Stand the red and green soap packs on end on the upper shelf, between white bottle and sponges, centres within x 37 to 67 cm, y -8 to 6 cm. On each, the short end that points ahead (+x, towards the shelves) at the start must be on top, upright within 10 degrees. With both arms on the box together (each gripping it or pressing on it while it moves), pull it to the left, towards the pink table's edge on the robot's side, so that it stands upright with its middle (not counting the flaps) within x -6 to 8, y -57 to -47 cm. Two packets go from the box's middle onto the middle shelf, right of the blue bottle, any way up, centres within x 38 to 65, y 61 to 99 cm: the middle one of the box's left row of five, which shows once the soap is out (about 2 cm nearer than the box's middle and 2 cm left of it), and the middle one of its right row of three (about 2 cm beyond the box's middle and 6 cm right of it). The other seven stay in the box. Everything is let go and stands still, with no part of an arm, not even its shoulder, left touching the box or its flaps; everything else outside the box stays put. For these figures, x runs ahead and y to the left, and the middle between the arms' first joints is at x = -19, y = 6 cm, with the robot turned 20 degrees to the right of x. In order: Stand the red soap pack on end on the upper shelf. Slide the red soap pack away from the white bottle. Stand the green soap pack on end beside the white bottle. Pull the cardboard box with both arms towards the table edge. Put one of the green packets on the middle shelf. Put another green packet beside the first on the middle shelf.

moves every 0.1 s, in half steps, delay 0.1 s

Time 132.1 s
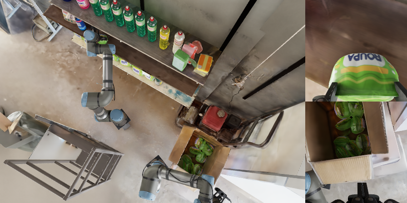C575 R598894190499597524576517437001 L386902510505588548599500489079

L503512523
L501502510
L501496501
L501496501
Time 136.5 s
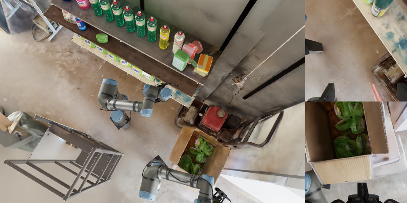C575 R598894190499597524576517437001 L526903360495599515590498544087

L609530368489480494500
L607532367489480494500
L602532364490478493500
L599534364489480491500
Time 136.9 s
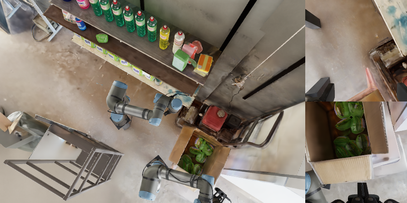C575 R598894190499597524576517437001 L545908336498600507584498555087

L596536361489478491500
L595540359489478491500
L593540358490478490500
L593540358490478490500
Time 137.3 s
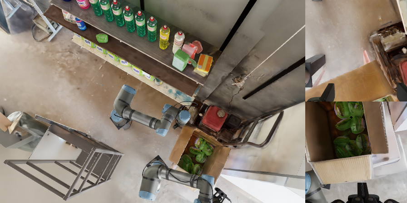C575 R598894190499597524576517437001 L562915311504600500575497566087

L593538358489478491500
L593540358489478491500
L593546361489478491500
L593554364492480491500
